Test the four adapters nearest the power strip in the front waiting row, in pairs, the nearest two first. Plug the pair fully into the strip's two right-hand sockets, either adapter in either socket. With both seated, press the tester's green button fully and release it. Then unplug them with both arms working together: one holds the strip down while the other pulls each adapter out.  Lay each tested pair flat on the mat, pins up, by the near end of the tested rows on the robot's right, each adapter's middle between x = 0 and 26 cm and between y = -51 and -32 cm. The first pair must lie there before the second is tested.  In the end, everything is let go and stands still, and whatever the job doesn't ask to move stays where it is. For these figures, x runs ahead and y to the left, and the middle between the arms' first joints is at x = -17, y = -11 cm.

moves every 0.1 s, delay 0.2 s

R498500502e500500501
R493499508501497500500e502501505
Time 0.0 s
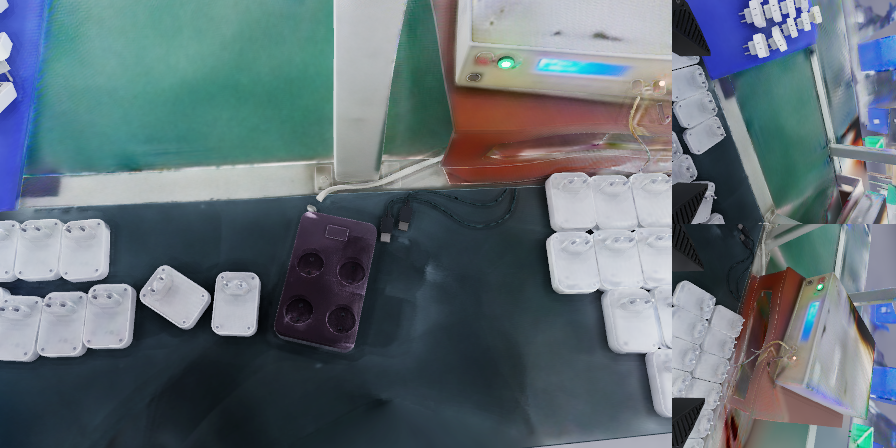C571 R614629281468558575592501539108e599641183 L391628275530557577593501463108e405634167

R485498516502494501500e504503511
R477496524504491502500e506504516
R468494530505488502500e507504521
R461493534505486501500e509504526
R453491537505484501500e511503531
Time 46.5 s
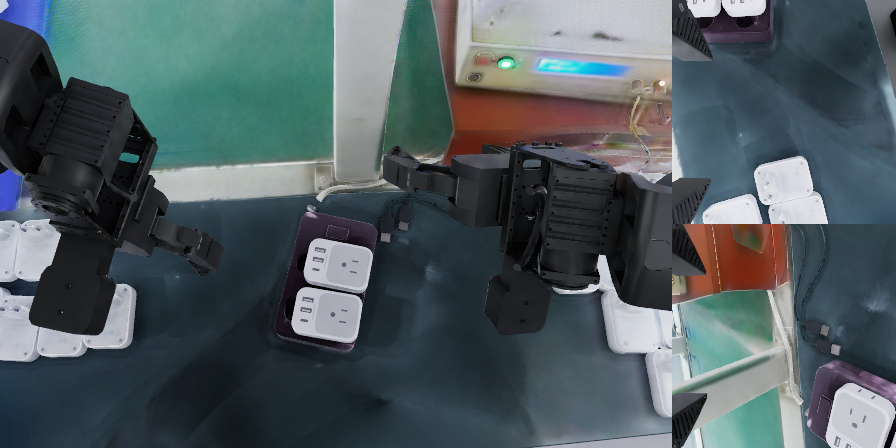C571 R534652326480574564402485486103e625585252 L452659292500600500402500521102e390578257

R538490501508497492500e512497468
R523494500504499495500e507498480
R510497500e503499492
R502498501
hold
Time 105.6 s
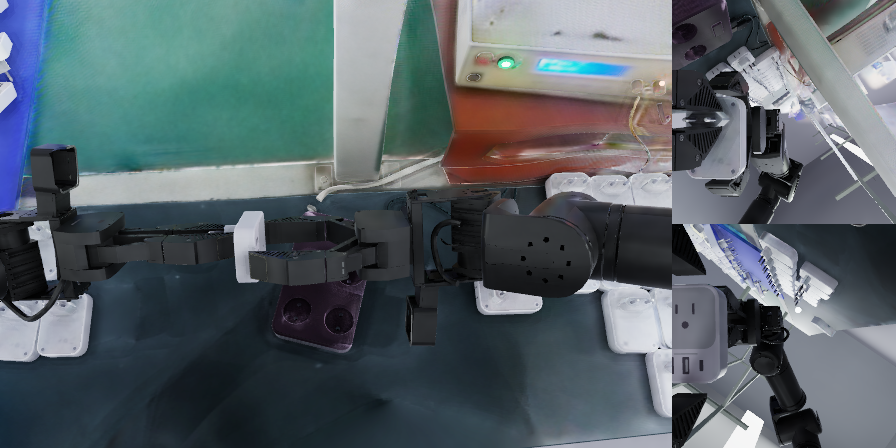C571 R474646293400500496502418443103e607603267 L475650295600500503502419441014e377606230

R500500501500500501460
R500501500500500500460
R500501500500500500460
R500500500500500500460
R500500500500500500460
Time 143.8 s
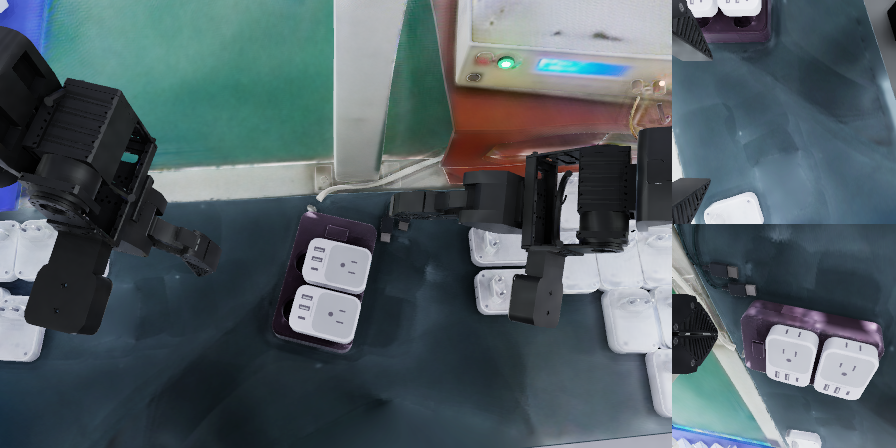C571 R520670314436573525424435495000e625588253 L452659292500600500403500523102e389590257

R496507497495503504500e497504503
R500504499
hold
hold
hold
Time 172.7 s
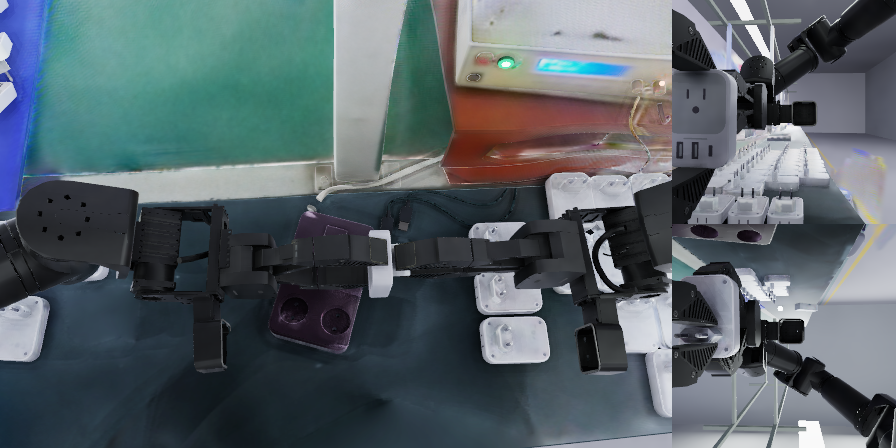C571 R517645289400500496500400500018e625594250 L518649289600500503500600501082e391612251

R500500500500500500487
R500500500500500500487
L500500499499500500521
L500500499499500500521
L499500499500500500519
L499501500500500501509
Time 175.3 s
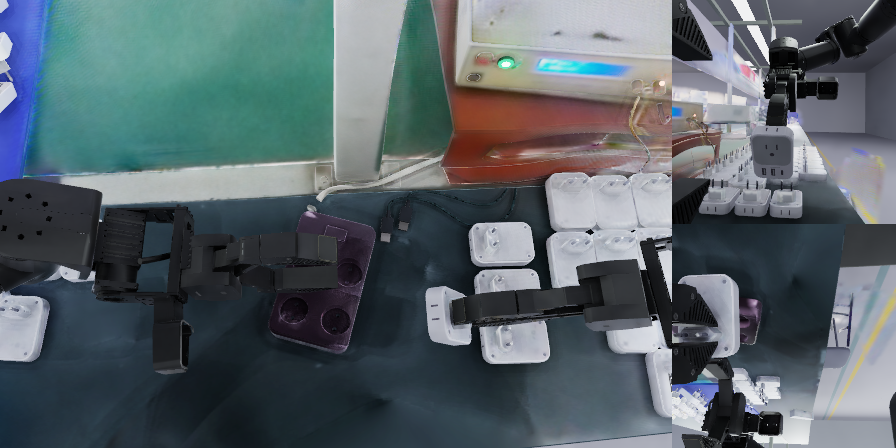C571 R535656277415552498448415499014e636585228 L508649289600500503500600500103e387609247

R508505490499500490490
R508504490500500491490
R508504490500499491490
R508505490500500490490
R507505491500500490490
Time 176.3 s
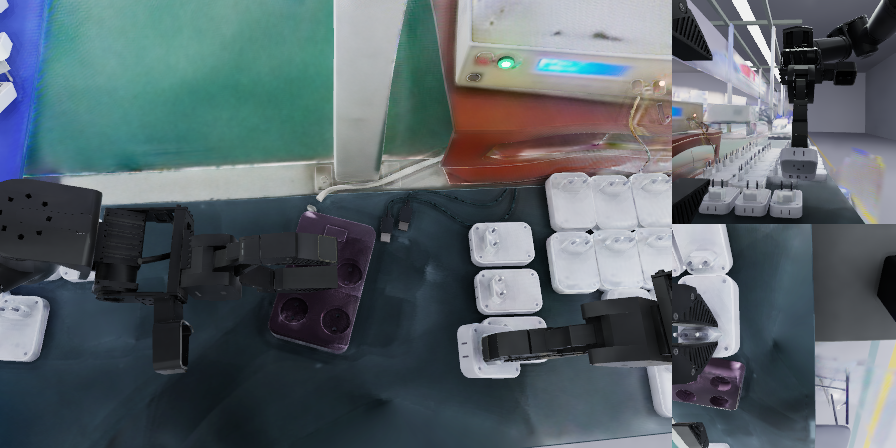C571 R545663268440580499420440499014e637584219 L508649289600500503500600500103e387609247

R508506489499500491490
R508506490499500490490
R507507490500500490490
R506507489500499491490
R507508490499499491490
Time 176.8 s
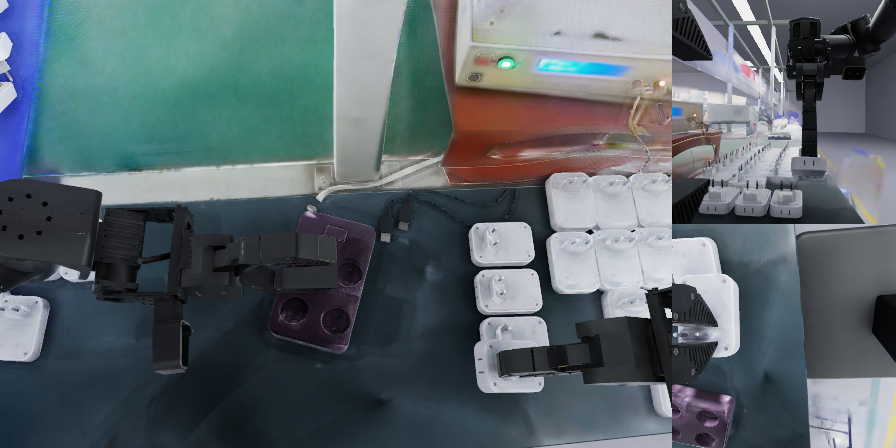C571 R551667263458591500409458499014e638584216 L508649289600500503500600500103e387609247

R507509491499500490490
R505509490499500490490
R504510489499499491490
R504512491500499491490
R503513493500499490490
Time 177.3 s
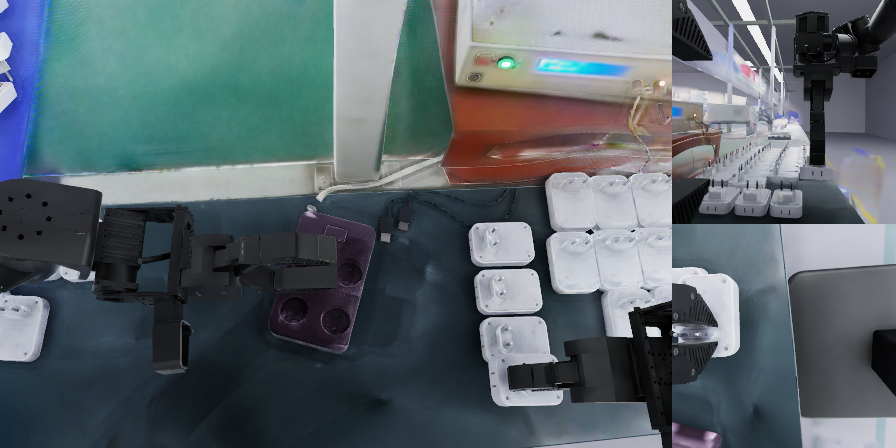C571 R555671260475597500403475500014e637584218 L508649289600500503500600500103e387609247

R501514493499499490490
R500515495499499492490
R499515496499499494490
R499515496499500495490
R499515496499499495490
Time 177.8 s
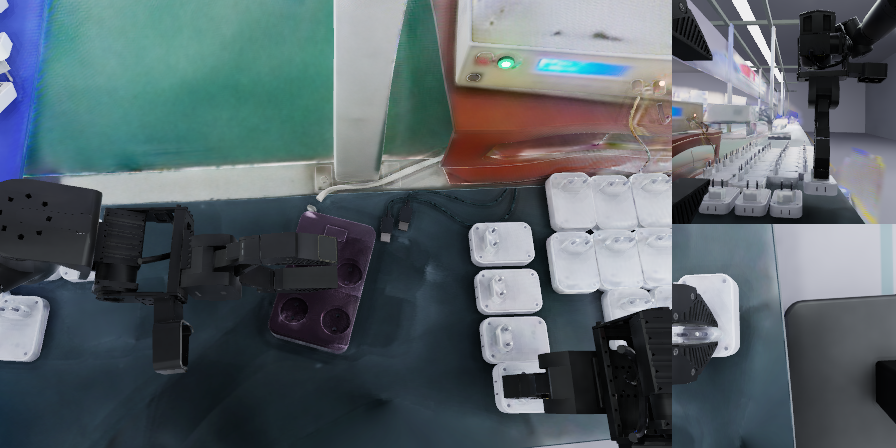C571 R557678258492600501400492500014e636586225 L508649289600500503500600500103e387609247

R499516496499499495490
R500515498499499496490
R500511497
R500508498
R500507499
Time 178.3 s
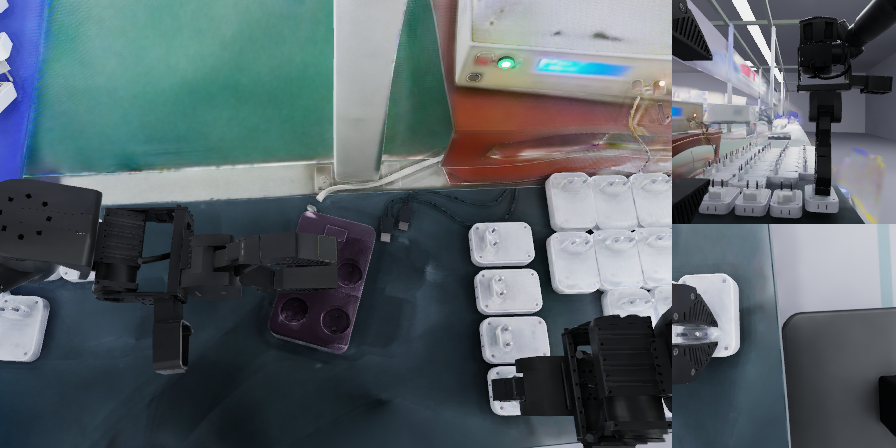C571 R557685257499600501400499499014e634588233 L508649289600500503500600500103e387609247

R501506499
R501504499500500500540
R500502499500500500540
R500501499500500499540
R500500499500500499540
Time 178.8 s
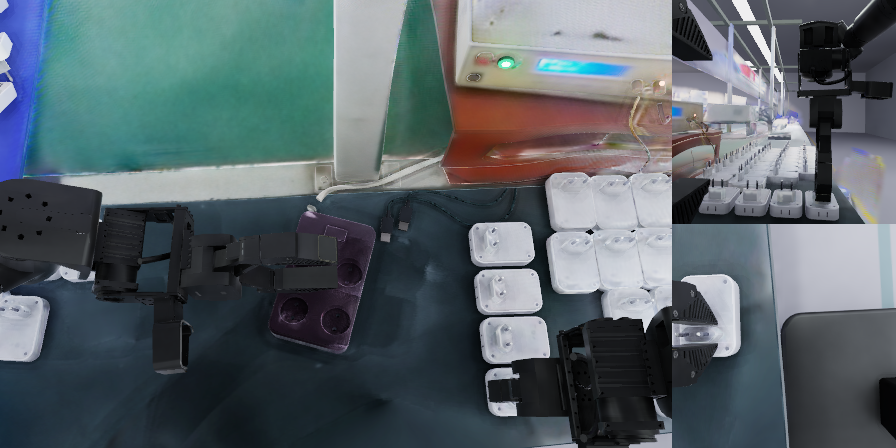C571 R557687257500600501400500499027e634589233 L508649289600500503500600500103e387609247

R499495498500500500540 L500493500
R500489499500500500540 L500487500
R500488501500500500529 L501486499
R500488502500500500517 L501486499
R500486501500500500507 L500485500
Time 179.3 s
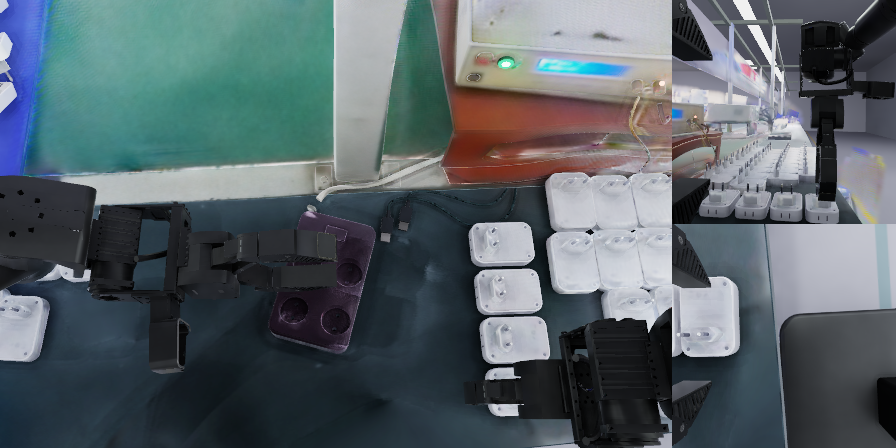C571 R557685257500600500400500499091e634588233 L508647289600501504499600500103e386608247

R500484502 L500483500
R500484502 L501483500
R500485502 L501483499
R500485501 L501483500
R500484501 L501483500
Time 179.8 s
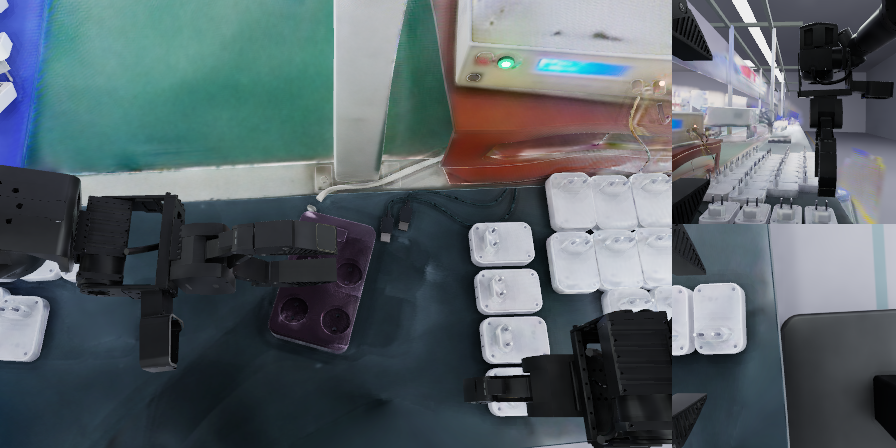C571 R557678257500600500400500499103e635587231 L508640289600501504499600499103e384606246

R500486501 L501485500
R500490502 L500489499
R501494501 L500493499
R501497501 L501496499
L501497500
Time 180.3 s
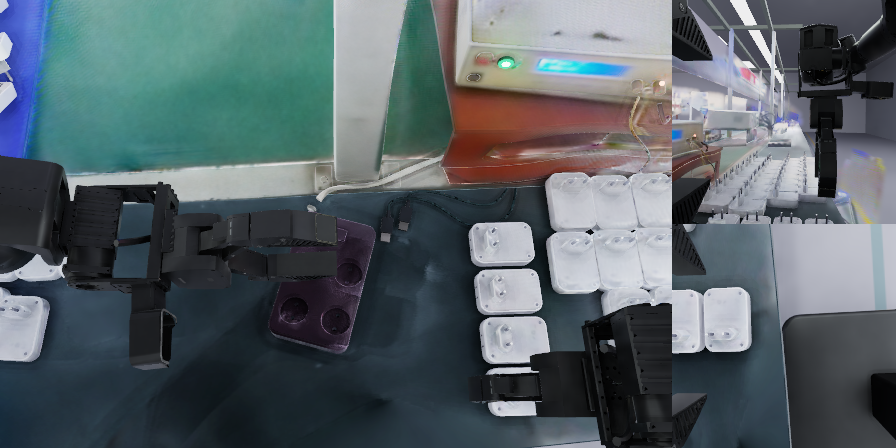C571 R557672257500600500400500499103e635585229 L508634289600501503499600500103e383603245

L500498500
hold
hold
hold
hold
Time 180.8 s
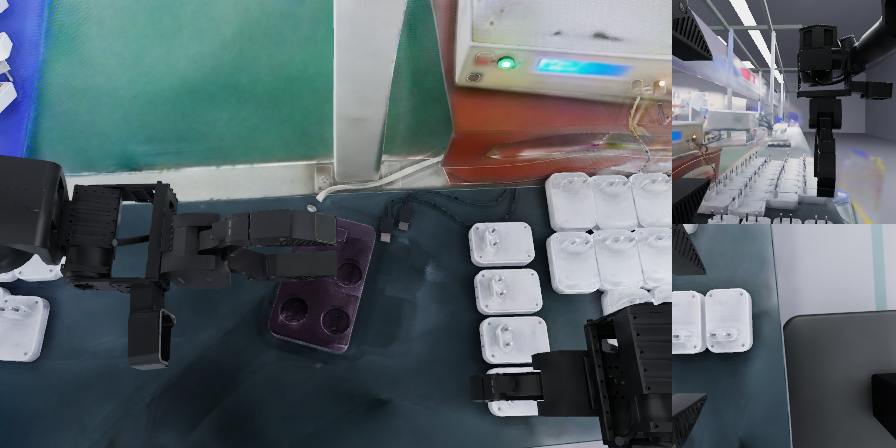C571 R557671257500600500400500499103e635585229 L508633289600501503499600500103e383603245

hold
hold
hold
hold
hold
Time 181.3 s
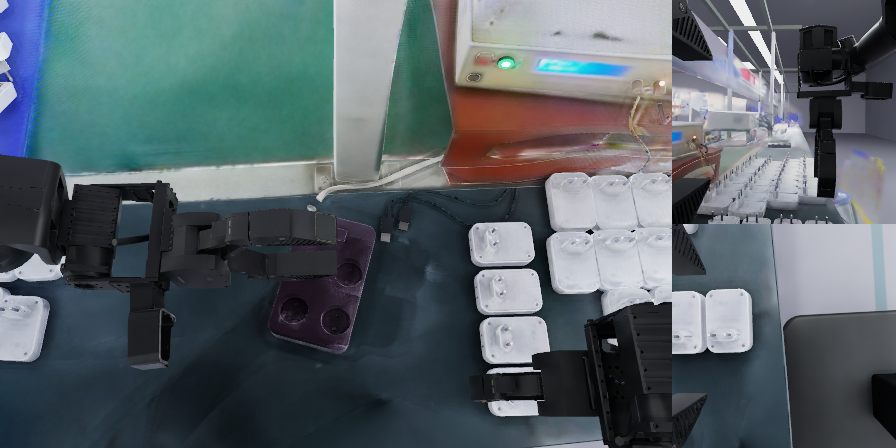C571 R557671257500600500400500499103e635585229 L508633289600500503500600500103e383603245

hold
hold
hold
hold
hold
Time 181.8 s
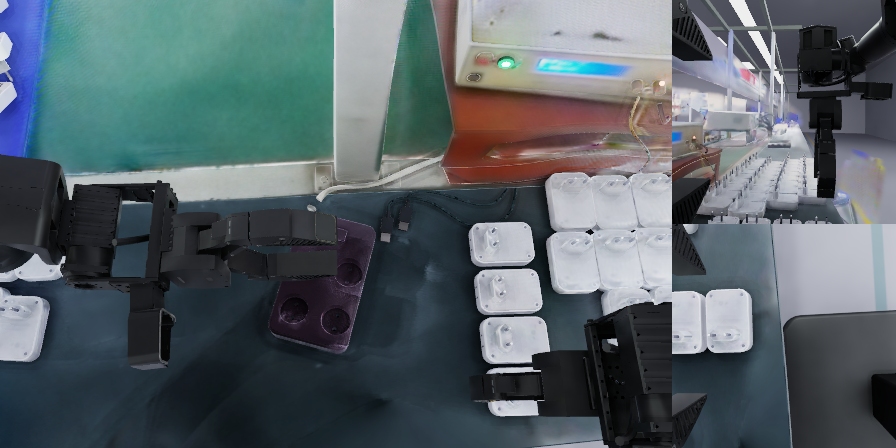C571 R557671257500600500400500499103e635585229 L508633289600500503500600500103e383603245

done
